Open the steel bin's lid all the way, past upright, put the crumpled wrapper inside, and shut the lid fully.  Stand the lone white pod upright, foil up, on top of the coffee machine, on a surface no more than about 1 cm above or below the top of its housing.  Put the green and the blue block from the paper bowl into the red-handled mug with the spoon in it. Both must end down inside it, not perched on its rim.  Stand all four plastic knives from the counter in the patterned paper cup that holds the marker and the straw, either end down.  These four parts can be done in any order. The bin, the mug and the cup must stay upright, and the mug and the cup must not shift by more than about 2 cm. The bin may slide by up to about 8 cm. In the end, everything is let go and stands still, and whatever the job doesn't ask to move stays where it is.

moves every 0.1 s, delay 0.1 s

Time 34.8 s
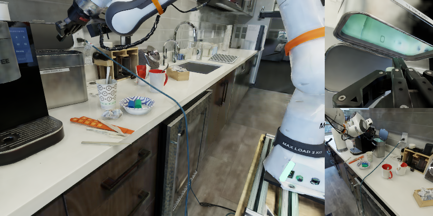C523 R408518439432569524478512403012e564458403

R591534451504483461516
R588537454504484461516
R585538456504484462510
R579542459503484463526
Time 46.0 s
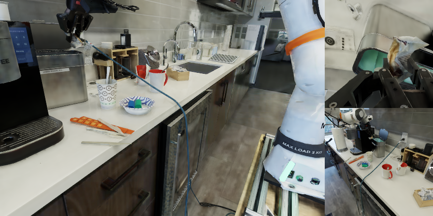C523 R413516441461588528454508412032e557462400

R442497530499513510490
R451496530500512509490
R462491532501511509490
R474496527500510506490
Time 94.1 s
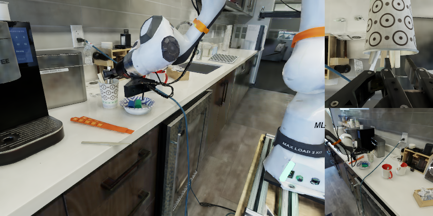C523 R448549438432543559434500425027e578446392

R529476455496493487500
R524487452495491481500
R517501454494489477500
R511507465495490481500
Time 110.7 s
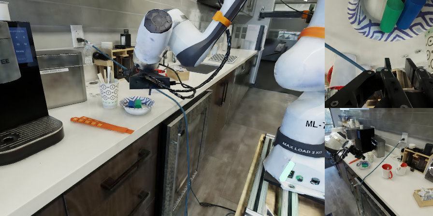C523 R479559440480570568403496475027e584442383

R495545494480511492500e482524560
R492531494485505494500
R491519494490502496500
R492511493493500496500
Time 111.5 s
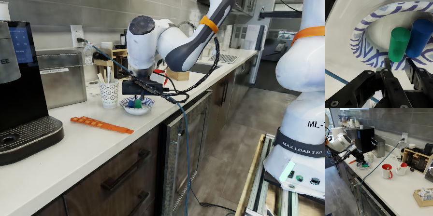C523 R479571440492581558401498489027e580447399

R496505498497499497500
R497504499498499498500
R498502499
hold
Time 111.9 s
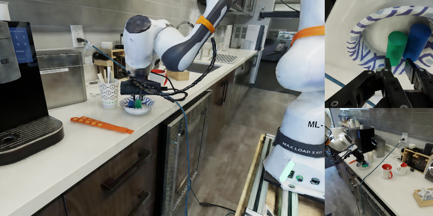C523 R478573439493583555401500488027e579448401

hold
R502498500
R502497500
R502497500
R502497500
R502497500
R502497500
R502497500
R502498500
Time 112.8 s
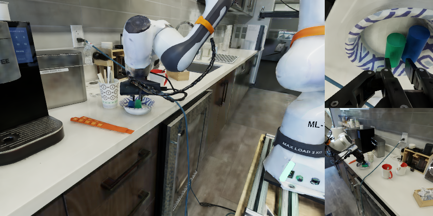C523 R478573439493583555401500487027e579449401

R502499500
R503500500
R503501500
R502501500
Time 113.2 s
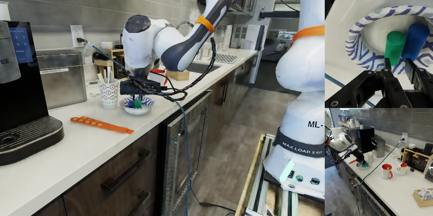C523 R478572439493583556401500487027e579448401

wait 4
R500502501
R500503501
R500506501
R500509502
R500511503
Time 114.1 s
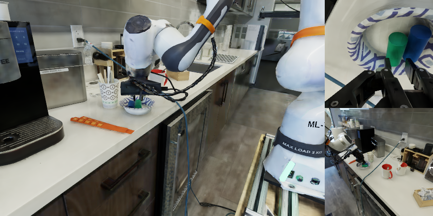C523 R479572439494583556401501487027e579448401

R499513503
R498513503
R497513502
R498512501
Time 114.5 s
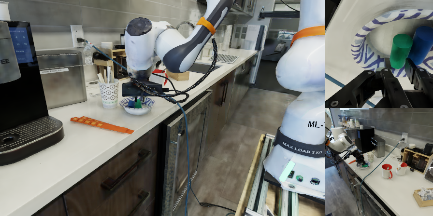C523 R480574439494583556401501488027e579449401

R499511501
R500510501
R502508501
R503508501
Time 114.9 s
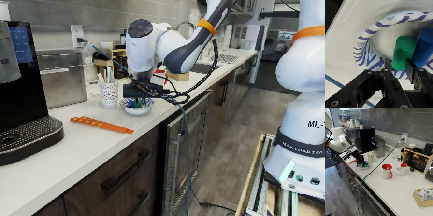C523 R481575440495583556401501489027e579449401

R505508501
R504508501
R503508501
R502510500499499502514
R501512500498499502514
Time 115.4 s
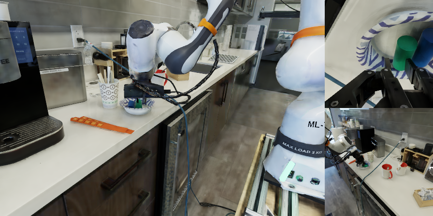C523 R482575440495582557401502489029e579448401

R501517498498499502511
R500521496
R500524494498498501500
R500526493497498501500
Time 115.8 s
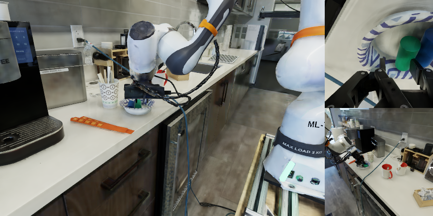C523 R482575440495582558401501490041e579448401

R500526493497498500500
R500526493496498500500
R501525493496499500460
R502525493495499500460
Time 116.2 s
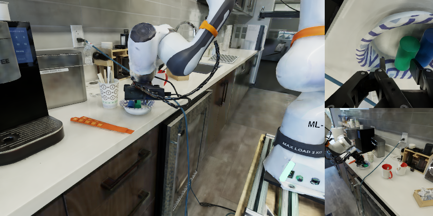C523 R482575440493581559401500489040e579448401

R502526493495499499462
R504527494495499499472
R505527494495499499481
R505527494495499498491
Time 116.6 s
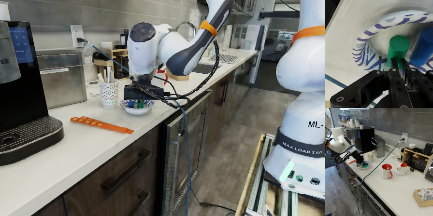C523 R481575440493580559401499489005e579448401

R505528494495499498500
R505527494495499499500
R505527494495499499500
R505527494495499499500
R505527494495499499500
R505527494495499499500
R505527494495499499500
R505526493495499499500
R505524492495499499500
R505520489495499499500
R505516487495499499500
R506508486495499499500
R506500484495499499500
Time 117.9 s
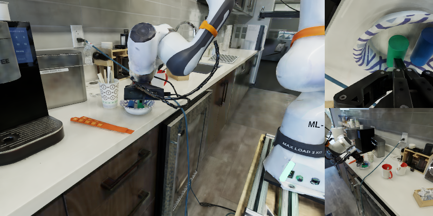C523 R482575440493580559401499489000e579448400

R505487485495499499500
R503474489496498499500
R500469496498497500500
R499469500500496500500
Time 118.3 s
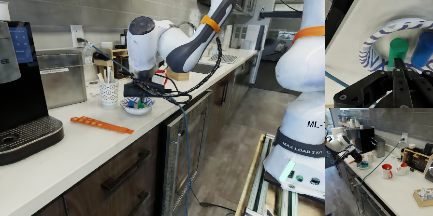C523 R483570436495583555400500491000e581446395

R500480501500496500500
R500490500500497500500
R499496499499497501500
R498500499498497501500
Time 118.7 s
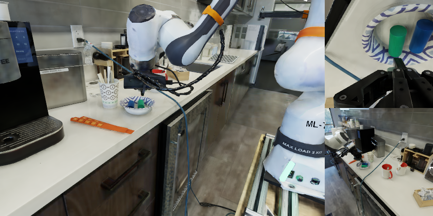C523 R483565436496582557400501491000e583443389

R497501499498497501500
R496500500498497501500
R496500500499497501500
R497499499
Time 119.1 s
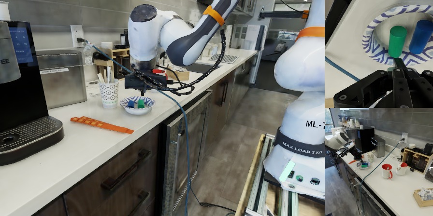C523 R483565436494583555401500489000e583443388

hold
hold
hold
hold
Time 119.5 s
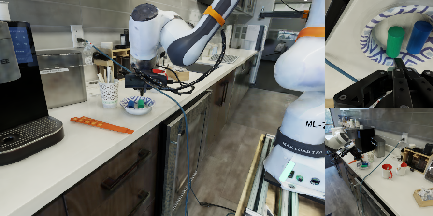C523 R483565436493583555401500488000e583443388

hold
hold
hold
R500504501500500500530
R499507502500500500530
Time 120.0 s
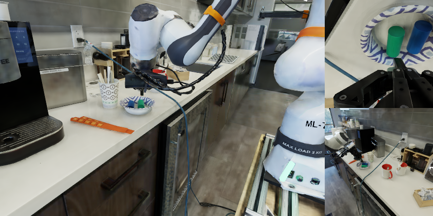C523 R483565436493583555401500488003e583443388

R498515504500500500537
R497522506500499500528
R496525506499500500519
R496526505499501500510
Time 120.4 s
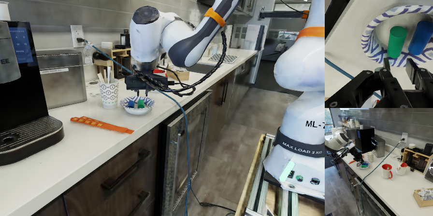C523 R483567437492582556401500486035e583443389

R495522502
R493517501
R493517501
R492517502
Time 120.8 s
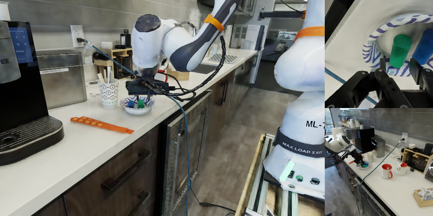C523 R484572437492583555401500485041e582445395

R492520502
R492522503
R492523503
R492522503
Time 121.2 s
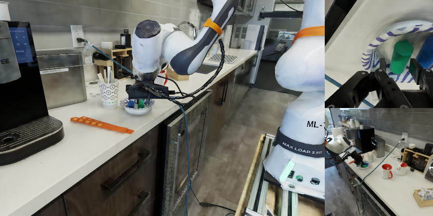C523 R484576437492583555401500485041e581447398

R493520502
R493518502
R493513502
R492510503
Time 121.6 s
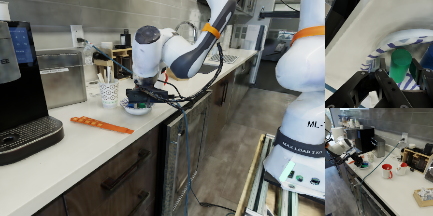C523 R484580437492584554401500485041e579449402

R492507503
R492506503
R493506503
R493507503
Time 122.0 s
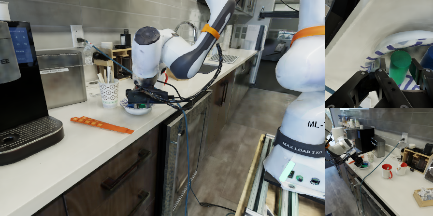C523 R484580437492583555401500486041e579449403

R494507502
R495506501
R497504501
R499501501
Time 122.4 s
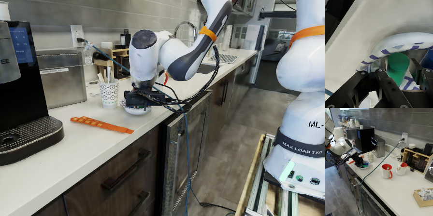C523 R482582438493583556401500487041e577451405

hold
R501498500
R501498500
R501498500
R501498499
R501498499
R501498499
R501498500
R501498500
R501498500500499500460
